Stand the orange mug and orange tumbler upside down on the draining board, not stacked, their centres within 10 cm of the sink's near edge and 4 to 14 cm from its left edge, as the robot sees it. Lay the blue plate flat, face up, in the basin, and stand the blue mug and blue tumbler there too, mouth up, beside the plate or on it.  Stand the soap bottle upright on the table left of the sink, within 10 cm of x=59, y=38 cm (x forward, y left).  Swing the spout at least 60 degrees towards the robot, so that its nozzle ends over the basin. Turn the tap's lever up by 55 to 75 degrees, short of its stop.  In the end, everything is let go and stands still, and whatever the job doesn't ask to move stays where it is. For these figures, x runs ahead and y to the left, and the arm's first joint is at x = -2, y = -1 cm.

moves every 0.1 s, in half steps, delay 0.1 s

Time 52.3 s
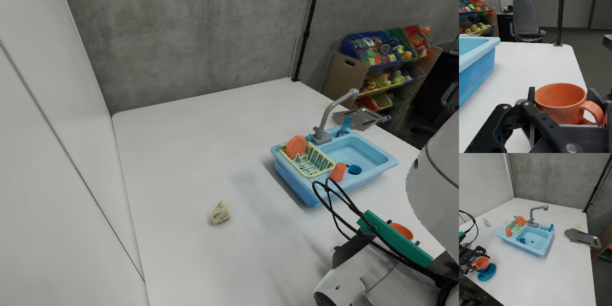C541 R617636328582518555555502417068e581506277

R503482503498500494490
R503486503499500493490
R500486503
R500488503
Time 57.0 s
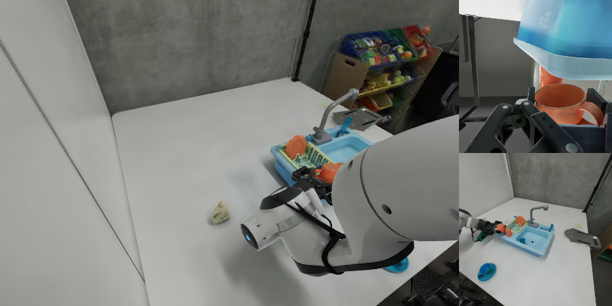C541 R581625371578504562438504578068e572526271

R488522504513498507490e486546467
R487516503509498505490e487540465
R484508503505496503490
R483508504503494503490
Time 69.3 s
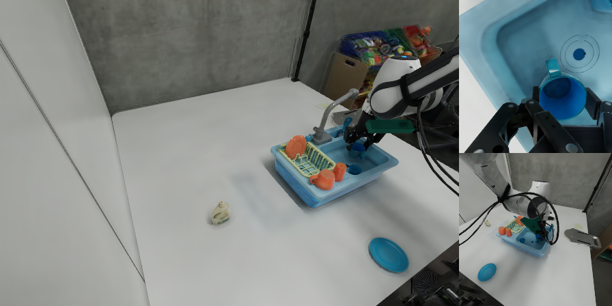C541 R625641416502600503400502503058e644503322

R492516522494498502490
R493508513495498504490
R492504506495498504490
R494504502494498502490
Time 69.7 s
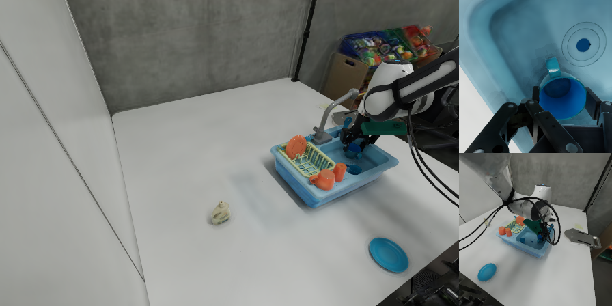C541 R625644419502600503400502503058e644508324

R494504502494498502490
R496504501493498503490
R496504501494498505490
R496504501494498505490
R496504501495500504490
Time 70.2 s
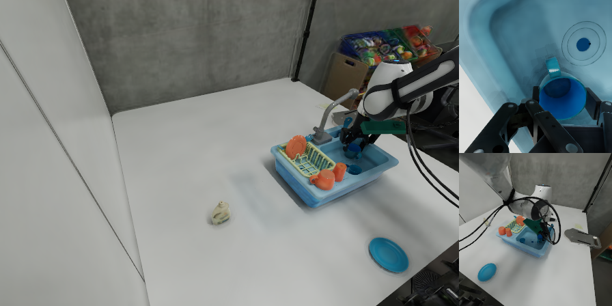C541 R625644419502600502400502502058e644509325

R494504499
R494502499
R496502498
R496502498
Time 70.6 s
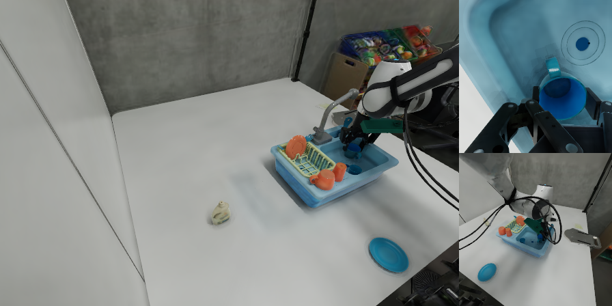C541 R625644419501600500400501502058e644510325

R496502498
R496502498500500500514
R496502498500500500508
R496502498500500500508
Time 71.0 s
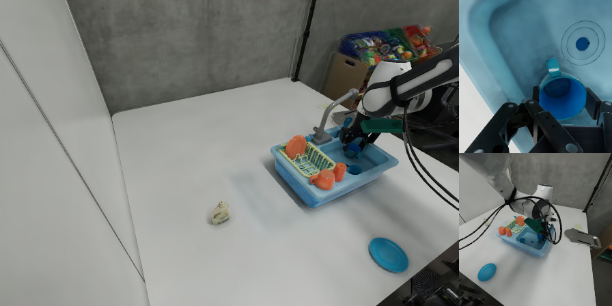C541 R624644419501600500400501502065e643510325

hold
R498494501
R500488503
R501488504
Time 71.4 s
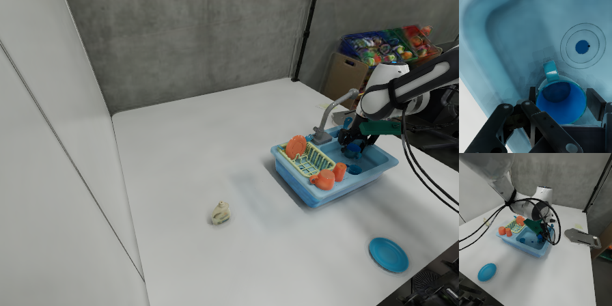C541 R624645419501600500400501502066e643511325

R501490502
R502492499
R502494496
R501494494
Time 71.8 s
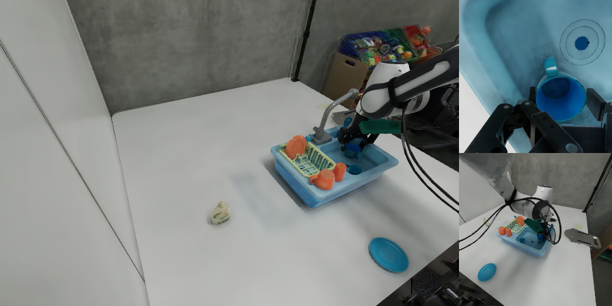C541 R624645420501600500400501502066e643510325

R500470484
R501446473
R502418439498494504500
R501396409496486508500
R501406365491472518460
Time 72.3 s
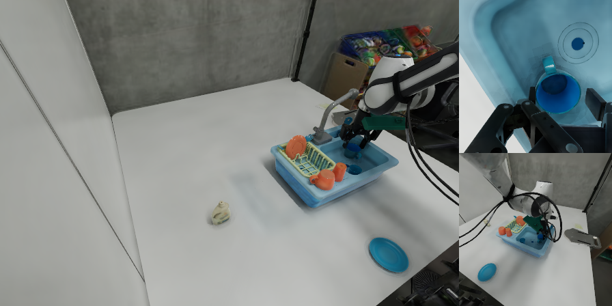C541 R624639418501600501400501501066e644505323

R502422331489458524460
R507448309487448529460
R508468300490442532465
R506482302491440533475
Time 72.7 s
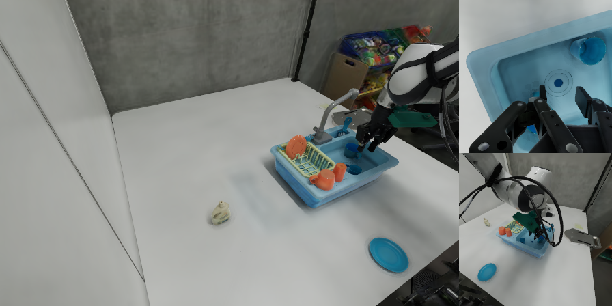C541 R623628394488599491403487478033e653488313

R503488307492438535485
R501496314494438533495
R500500319494440533500
R500512332496446529500
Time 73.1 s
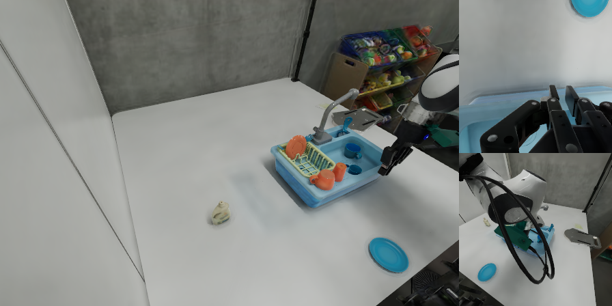C541 R624628369477595479416470455018e661481305

R499522344497450528500
R497542363499462521500
R497562382503470516500e523512507
R493582405506482511500
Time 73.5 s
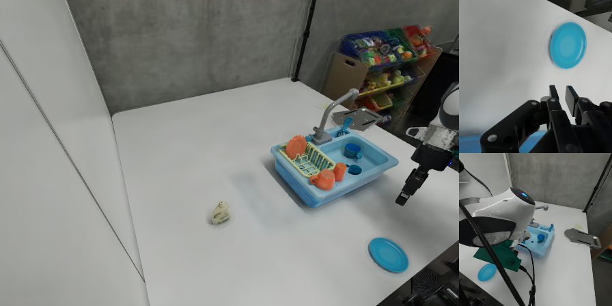C541 R625634342471590467434456439018e667479302

R489598424506490508500
R491592448507494505500
R493580467505496503500
R494552489507496502500
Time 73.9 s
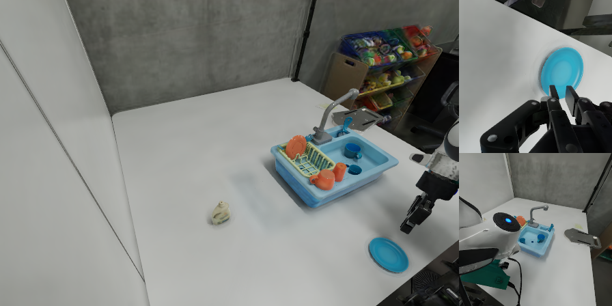C541 R624644331470589466437455437018e669483305

R494530505507494502500
R496516514507494499500
R497508518507494499500
R498508520507494499500
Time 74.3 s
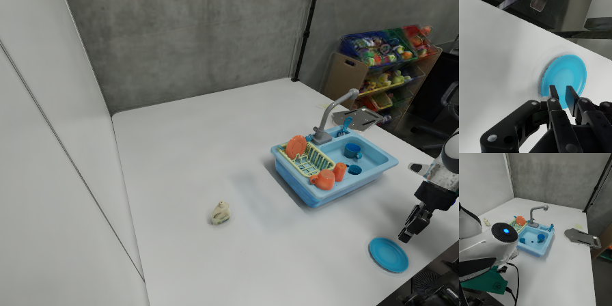C541 R624648328469589466437453438018e670486308

R498508520507494499500
R498508517507496499500
R496506511
R497506505
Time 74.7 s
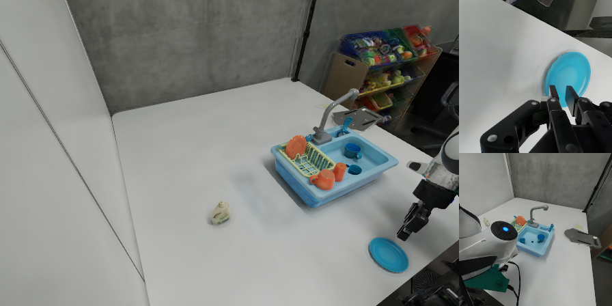C541 R624649331470590468439456434018e670487309

R498504501
hold
hold
hold
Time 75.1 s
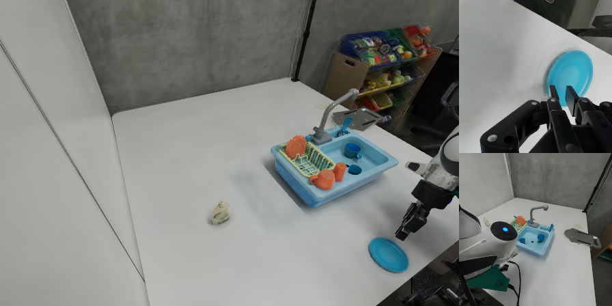C541 R624650331470590468439456434018e670487309

hold
hold
R500504500
R500510500
R500512500
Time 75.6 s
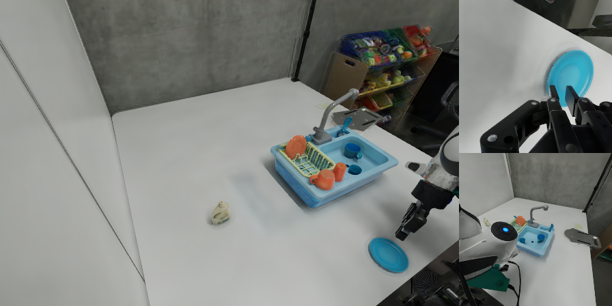C541 R624650331470590468439456434018e670488309

R500518500
R500520500
R498518501
R498518501
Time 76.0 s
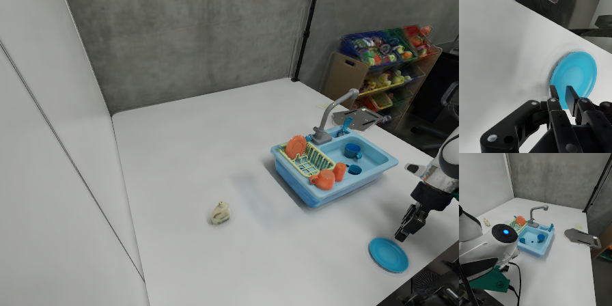C541 R624652331470590468438456434018e670489310

R498520501
R498516501
R498516501
R498518501
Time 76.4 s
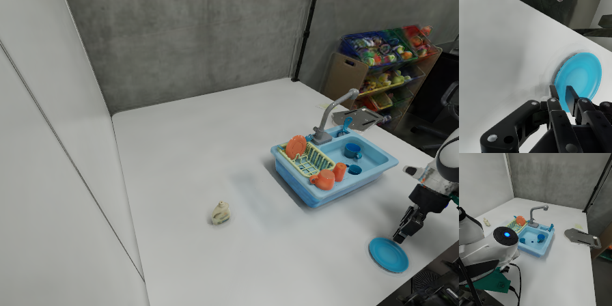C541 R624654331470590468438456434018e671491312

R498514501
R498516501
R498518501
R500514500
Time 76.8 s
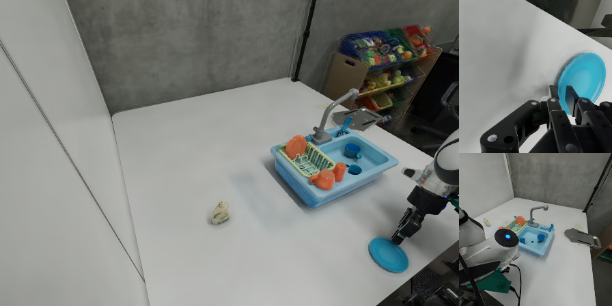C541 R624656331470590468438456435018e671493313

R500516500
R500518500
R498514501
R498516501
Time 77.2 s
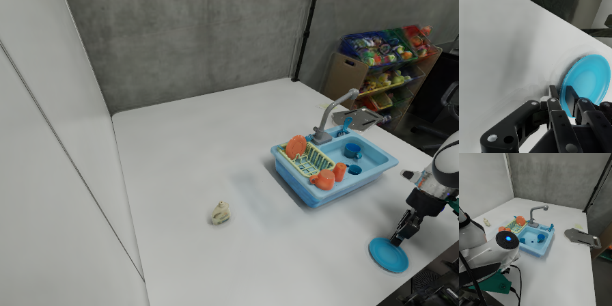C541 R624658331470590468438456435018e671494314

R500500500
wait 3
R497500497
R493500495
R491500492
R488498489
R484498487
R483498485
R486500486
R489502486
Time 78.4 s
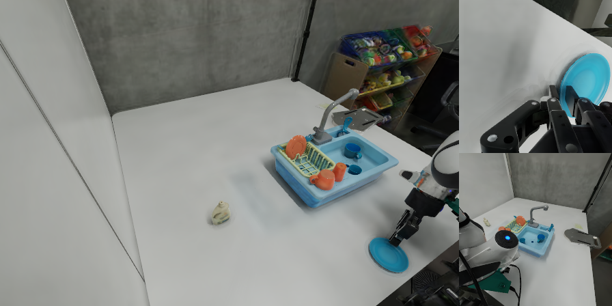C541 R623658331470590468438457434018e670494314

R491504486
R491506486
R491508486
R491510486
R491510486498502501482
R491510486498502501482
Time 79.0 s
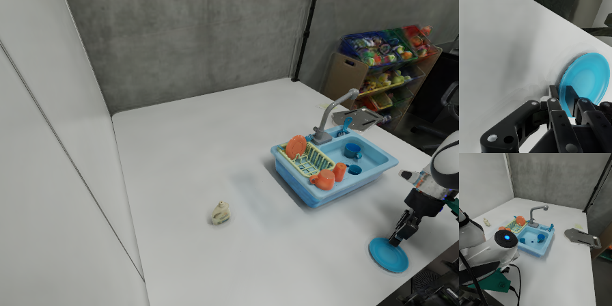C541 R623658330470590469438457434016e670494315

R491510486498502501485
R494506489500500500493
R494506489500500500494
R494506489500500500494
R494506489
R494506489
R494506489
R494506489
R495488491
R498470491
R503448495
R507426499
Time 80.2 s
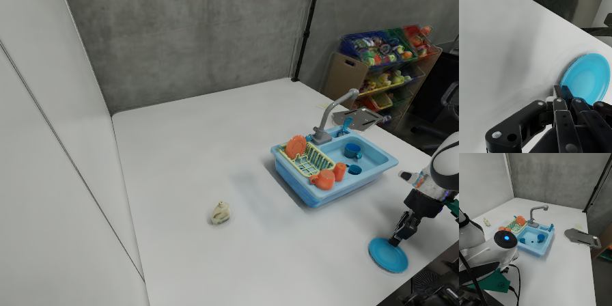C541 R623658330470590469438457434006e670493314

R519406505
R529394504
R531402500
R528414493
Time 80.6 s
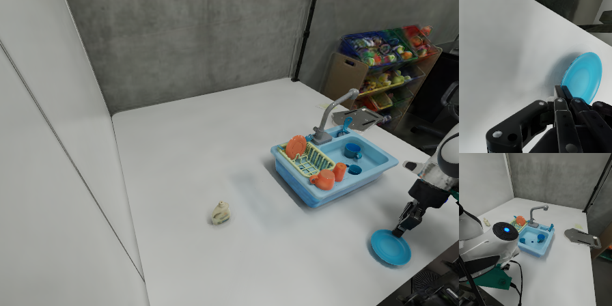C541 R625648334470591470438458433004e671487309

R516438485
R505456478494500502496
R498470476494500502496
R497476477494500505496
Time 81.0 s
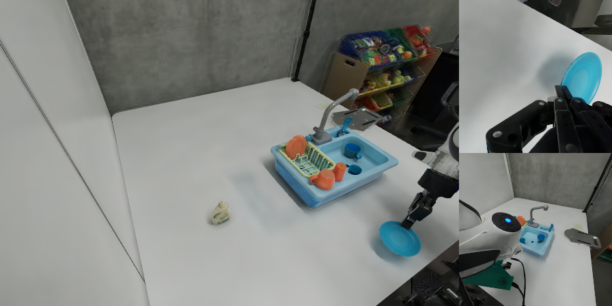C541 R627643335471591471437459434004e671482304

R498478478494500505496
R498478481495500504496
R500480484
R501484489
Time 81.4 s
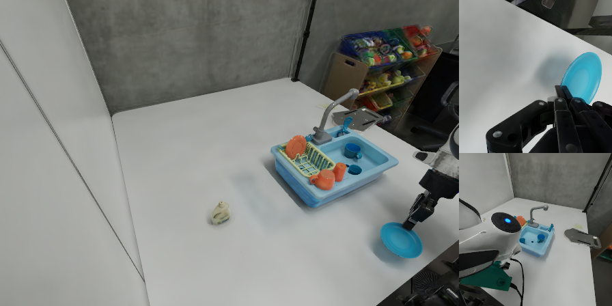C541 R627642333470590469438457435004e671481303

R502490493
R500496497
hold
hold
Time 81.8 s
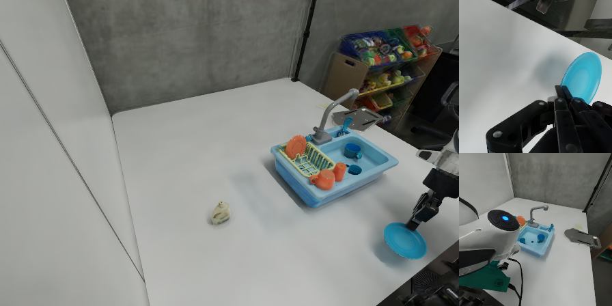C541 R627640332470590469438457435004e670480302

R500504503
R500504503
R500504503
R500504503
R500504503
R500504503
R500504503
R500504503
R500504503
R498504504
R498504504
R498504504
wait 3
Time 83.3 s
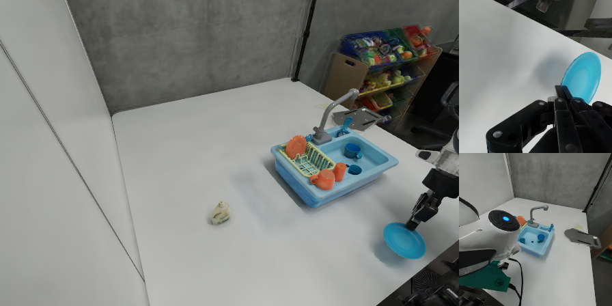C541 R627640332470590468438456435004e670480302

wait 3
R505474506
R509450511
R512406524500502500496
R514366533
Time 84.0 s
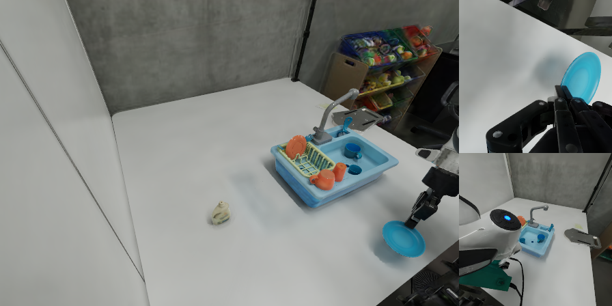C541 R627638334469590469438456435004e670478299

R509352562500516497496
R503354586499530493496
R490378608501546492496
R474402624498560491496
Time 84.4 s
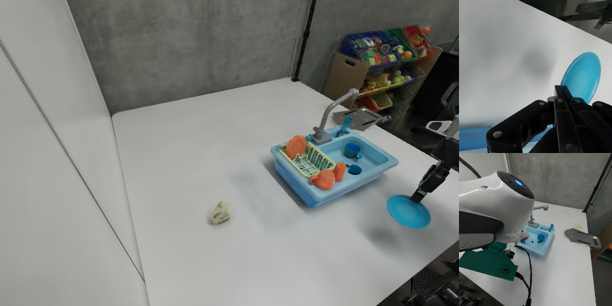C541 R628621345466590473433456440004e667471291

R463426636497570493496
R456442642496574495496
R451454648495576497496
R450464657496580498496
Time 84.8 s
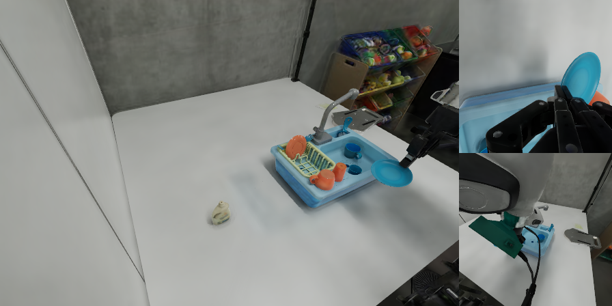C541 R624608368462592487414460469004e663470290

R452480663497582497496
R453494664499582498496
R460516644499572498496
R464532624499562498496
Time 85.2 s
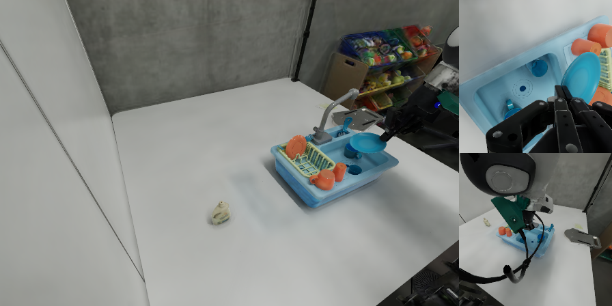C541 R619604388461592500408461500004e662473296

R476554594499550498496
R485568577497540497496
R493580552499530496496
R499586537499522496496
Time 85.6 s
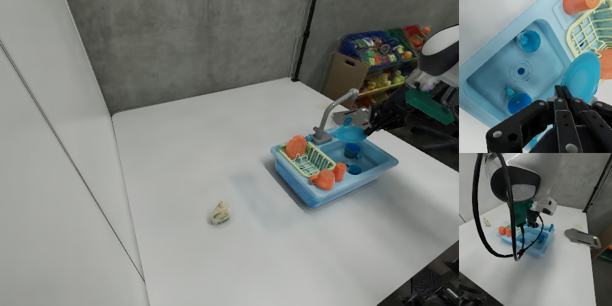C541 R615610401462592509411461522004e660480304

R502590522500514497496
R503588513500508497496
R505588509502506496496e496550542
R505586506e494550541
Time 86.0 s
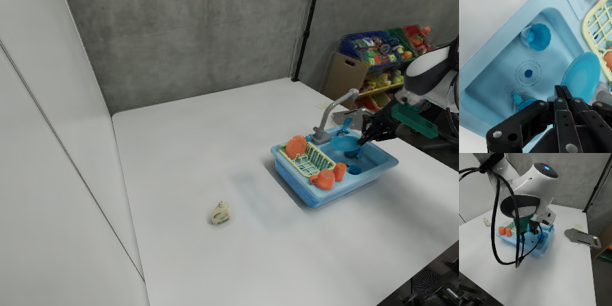C541 R616623403463592510412462529004e661487311

R503586503
R501584502
R501578504
R501570504
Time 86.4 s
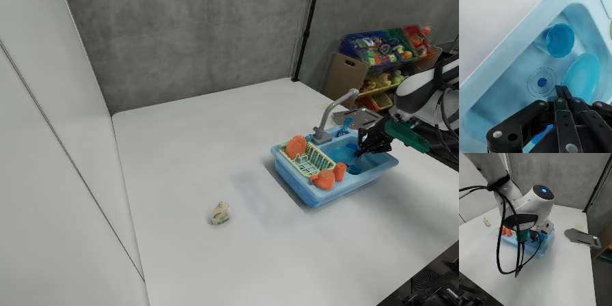C541 R617635401464593510412462530004e661494316

R499552508
R498536510
R496524511
R496518511
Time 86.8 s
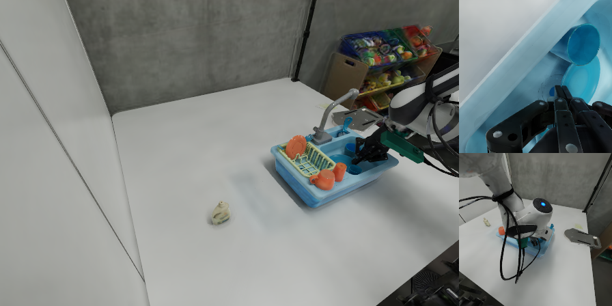C541 R618644401463593510412462530004e662500320

R495512509
R495512507
R495512507
R497512505
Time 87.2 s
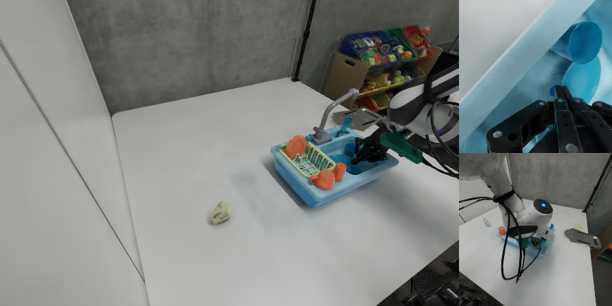C541 R618644402463592511412462530004e662500320

R497512505
R497510503
R498510501
R499508498
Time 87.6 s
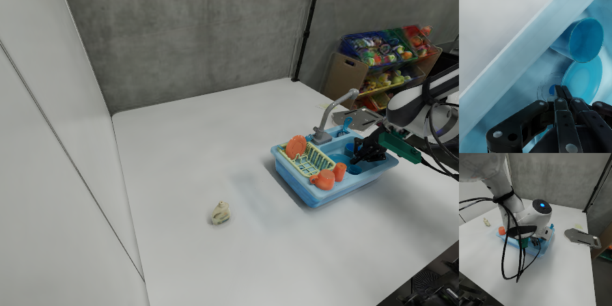C541 R617644402464593512412462528004e661501320

R499506498
R499506498
R500506497
R500506497498502501514
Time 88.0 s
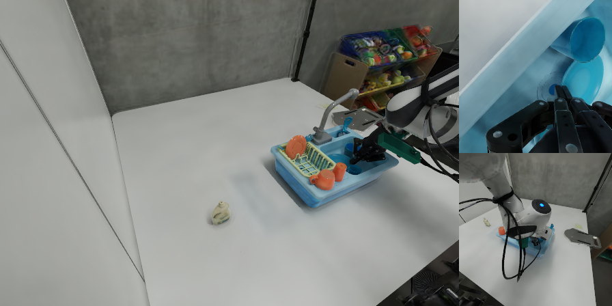C541 R617645403465593512412463528004e661501320

R500506497498502501511
R500504497498502501510
hold
R501490504
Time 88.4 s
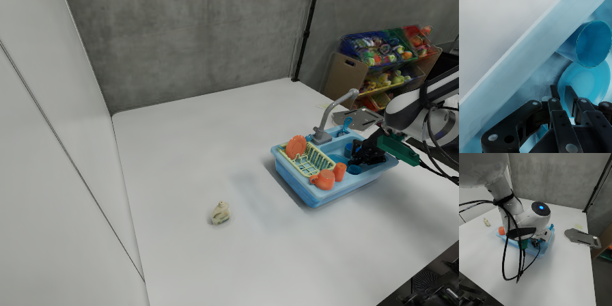C541 R617647402465593512412463528016e661502321

R501484504
R501486502
R500488497
R499490493
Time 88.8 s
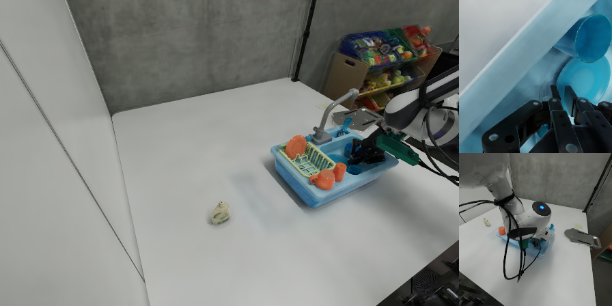C541 R617646403465593512412463529015e661502321

R499490493
R499492493
R506480488
R515466483
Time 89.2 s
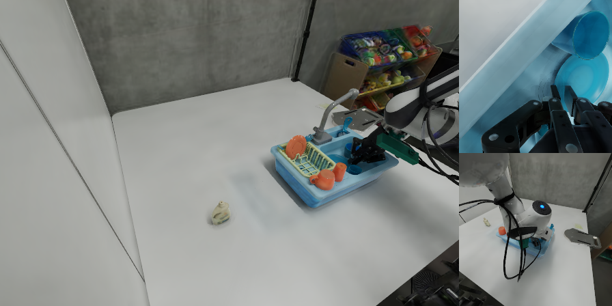C541 R618645404465593513412463529015e661501320

R518430490496504501500
R518398500493508501500
R523378528487526500485
R526370554483542501485
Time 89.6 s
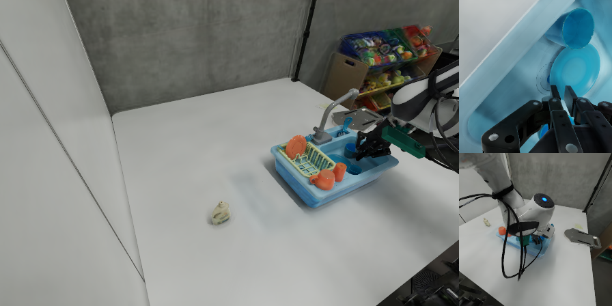C541 R620635406465593513414463534012e661495317

R533380576479558499488
R535394597476566499500
R527408609473572501500
R521416617473576504500
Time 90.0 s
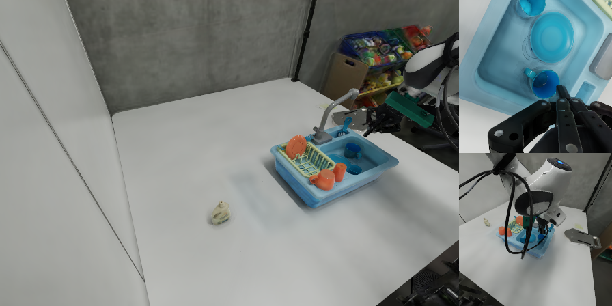C541 R627616417471595514428469563000e657489313

R509426619469576510500
R499436619466576515500
R481450616464572522500
R467464615462570529500
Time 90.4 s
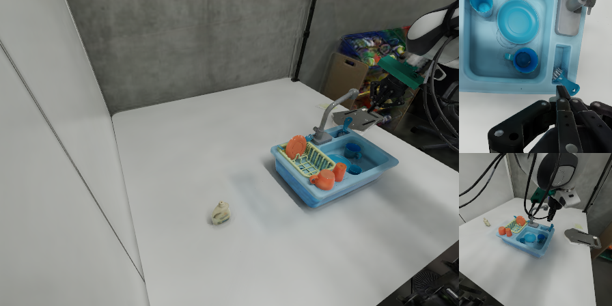C541 R629603430473596511456477587000e653491315

R451476607462566536500
R440482603460564540500
R426490586468552537500
R417496570472542533500
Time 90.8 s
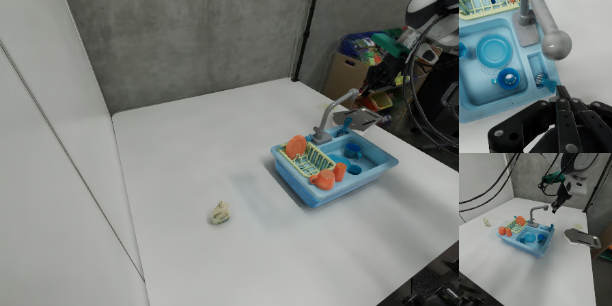C541 R624594443460592504496493600000e652504322

R419508546483526524500
R421512526491512518500
R437512515497504513500
R456508510498500510500
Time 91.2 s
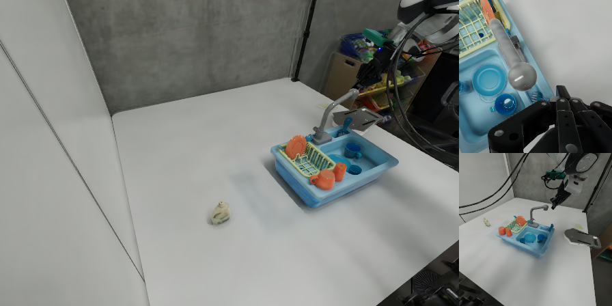C541 R617594447456589503507500600000e650513326

R472506507500500510500
R481506508500500510500
R484508505499500508500
R484508505499500508500
